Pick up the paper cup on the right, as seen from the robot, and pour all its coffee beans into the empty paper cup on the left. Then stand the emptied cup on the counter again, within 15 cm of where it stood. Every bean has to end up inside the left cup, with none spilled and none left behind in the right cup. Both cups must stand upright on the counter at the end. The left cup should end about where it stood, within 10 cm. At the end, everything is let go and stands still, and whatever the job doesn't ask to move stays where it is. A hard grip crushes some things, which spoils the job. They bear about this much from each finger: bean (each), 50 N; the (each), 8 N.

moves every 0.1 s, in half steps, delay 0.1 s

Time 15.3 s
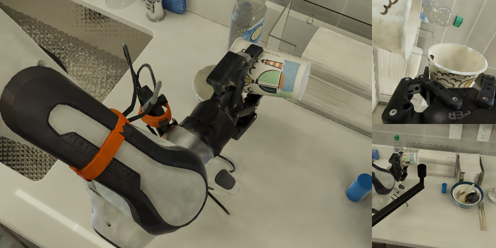C560 R530640359562492578474404510079e414553301

R491506504495498493500e511496483
R491506504497498494500e513496480
R492504502497498494500
R493504501495496493500
R489504503493496492500
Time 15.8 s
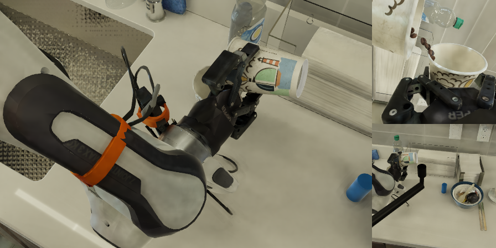C560 R529640359562490578469406512079e415552299

R488508505493496492500
R484510507492496489500
R484510507491496488500e512500486
R484512507490496485500e513500484
R485510506490496485500
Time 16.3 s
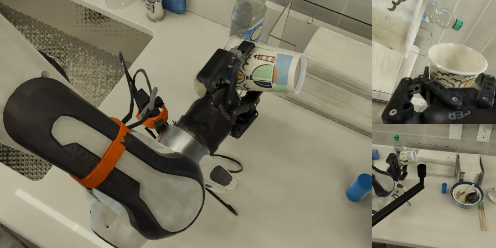C560 R528639360561487578462409515079e415552298

R487508502491496491500
R487510502493494496500
R489512503496494500500
R489512503497494501500
R492514502497494501500
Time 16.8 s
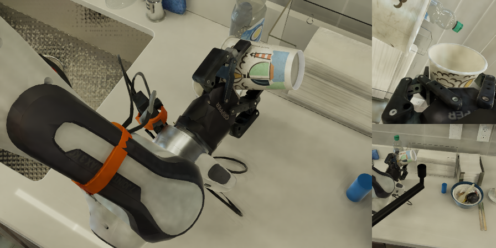C560 R527639360561486578457412518079e416552297

R492514502497494501500
R495512502
R497510501
R499508502
R501506503
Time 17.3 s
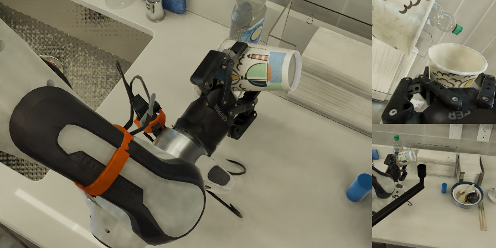C560 R526640360559487580456412518079e417552297

R501504503
R502504501
R502504501
R502504501
R502504501
R502502501
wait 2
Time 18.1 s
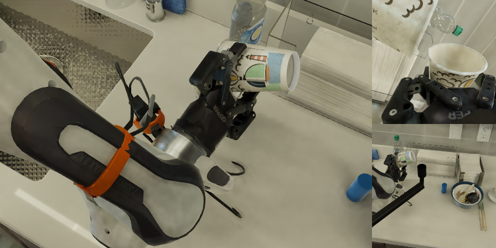C560 R526641360559487580456412518079e417552297

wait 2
R519498495506502515500
R533498486511504529500
R548496479517504544500
R559496476519506552500
R562494475520506555500
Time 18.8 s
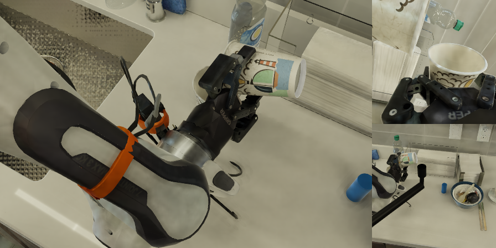C560 R529641358561489579467406512079e418552296

R561494477521504557500
R558496477521504557500e510490469
R556496476521504557500e511492467
R556496476522506555500
R555496475522506555500
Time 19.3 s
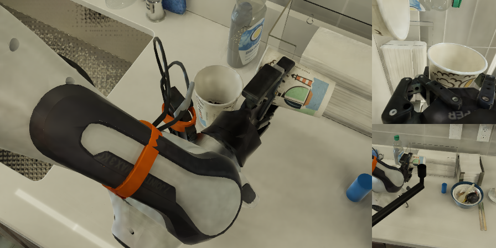C560 R540641353564499577498400500079e420552293

R554498477524506556500
R553502479524506556500
R552508481524506556500
R551514482524506556500
R551522487523506558500
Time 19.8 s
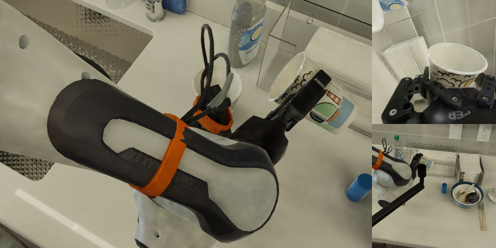C560 R549641348565507576529406484079e423553290

R551526490523506558500
R550534493524506556500
R549540495524508556500
R545546497524508556500
R541548500524508556500
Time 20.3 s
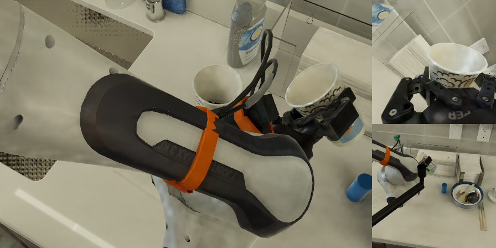C560 R555645345562516577557423470079e427556289

R536550501525508555500
R532554504525508555500
R525556505525508555500
R520558504525508555500
R519558503525508555500
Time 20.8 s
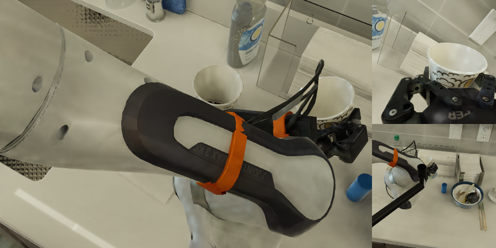C560 R558653345557522579576450459079e433561289

R516558504525508555500
R516556504526508553500
R514554503526508553500
R514538503520506538500
R511532501513504526500
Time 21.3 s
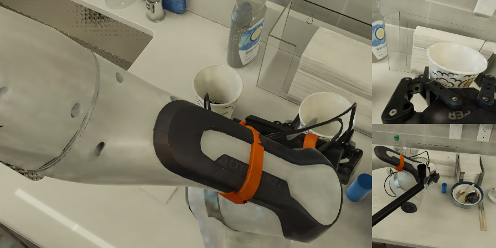C560 R559664345552527581585482451079e437567289

R509526500508502514500
R505524498506502510500
R504520500505502507500
R505516498504502505500
R505512498504502505500
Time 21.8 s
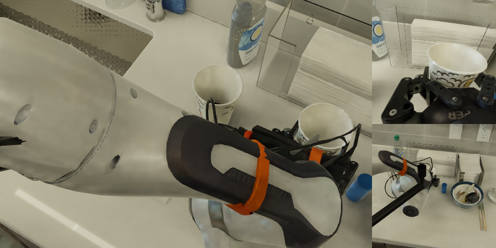C560 R559670344551528581586489450079e440570288

R505512498
R505512496
R504512497
R504506500504502502505
R506502501504502502505
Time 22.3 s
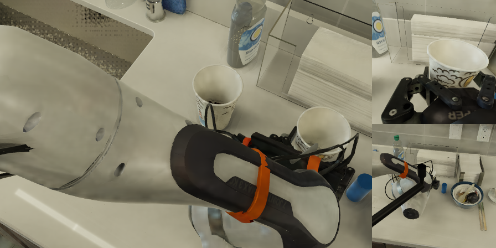C560 R558673343551528581586490450079e441571288

R507498504
R507496504
R507496504
R508496502
R508496502
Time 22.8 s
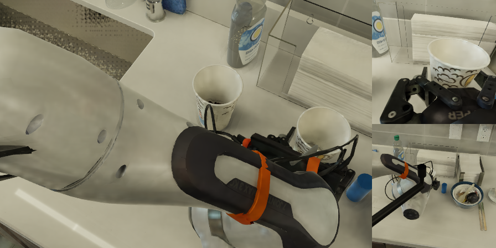C560 R558673343550528582586491450084e441571288

R507498499
R504500500
hold
hold
hold
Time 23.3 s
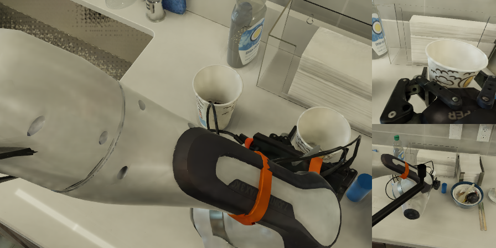C560 R559673343551527582586491449084e441572288

hold
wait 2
R482498474
R465496451
R463496452
R449478440
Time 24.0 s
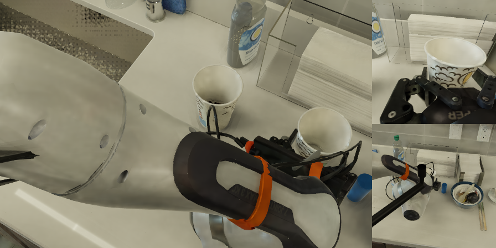C560 R559674341552528581585493448084e441571287

R437456436
R427440430497496496500
R427442442497494496500
R423422441497494496500
R419404444497494496500
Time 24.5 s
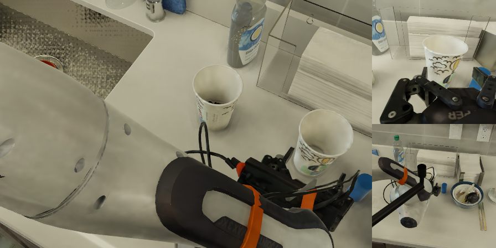C560 R554670330553528580584493446084e438565283

R425410454497494496500
R432420465499494497500
R441446479501494498500
R449472488500494500500
R458488493499494502500
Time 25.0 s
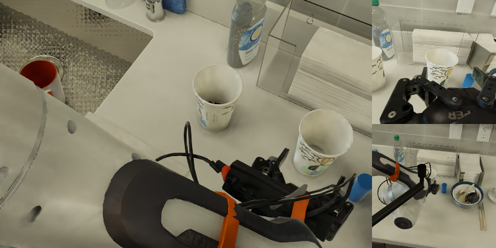C560 R549657324554527580584491446084e431555279

R462494495499492502500
R466494495499492502500
R468492496500494500500
R473488494
R481488497
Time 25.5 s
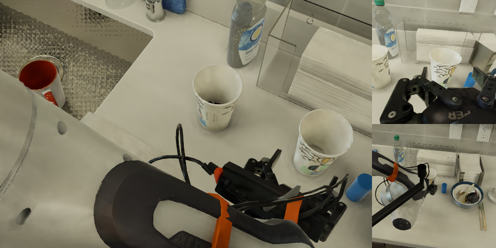C560 R546657323552528581585492448084e430554278

R488492498
R496496500
hold
R504504502
R504504502
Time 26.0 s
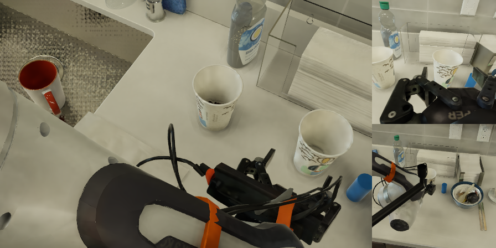C560 R544655323551527581585492449084e428552277

R504504502
R504504502
R504504502
R504504502
R504504502
R504504500
R504504500
R504504500
R504504500
R504504500
R504502500
R504502500
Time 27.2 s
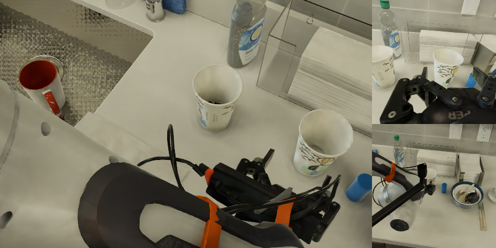C560 R544656323551527581586492449084e428552277

R506500501
R506498501
R504498500
hold
hold
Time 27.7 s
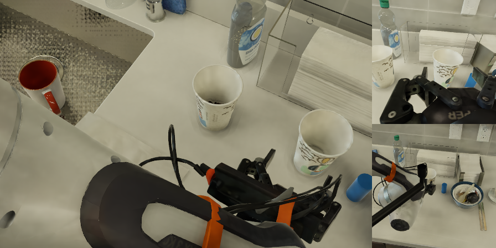C560 R544656323551527581586491449084e428552278

hold
hold
hold
hold
hold
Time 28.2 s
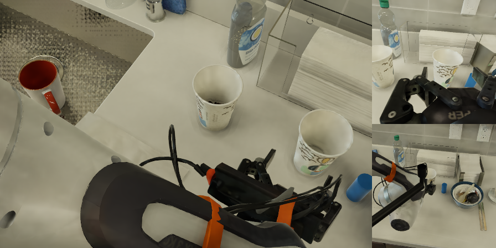C560 R544656323551527581586491449084e428552278

done
